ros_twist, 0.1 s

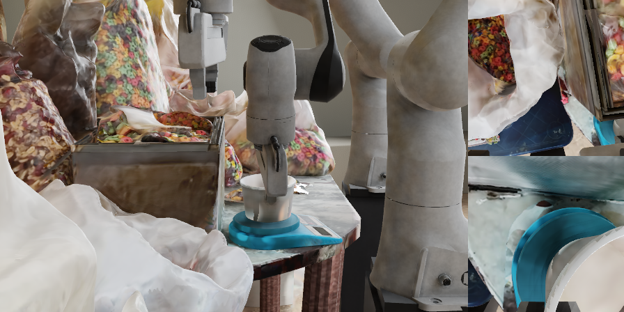R 239 146 102, 0 -14 -99, 17 -98 14, 4. L 332 310 312, -2 -1 -100, -1 -100 1, 78. Camera 184 1150 386, 12 -97 -21, -99 -12 0

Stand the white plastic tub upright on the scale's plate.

right_twist: {linear: {x: 0.000, y: 0.000, z: 0.000}, angular: {x: 0.00, y: 0.00, z: 0.00}}
right_gripper: {position: 0.000}
left_twist: {linear: {x: 0.000, y: 0.000, z: 0.000}, angular: {x: 0.00, y: 0.00, z: 0.00}}
left_gripper: {position: 0.078}
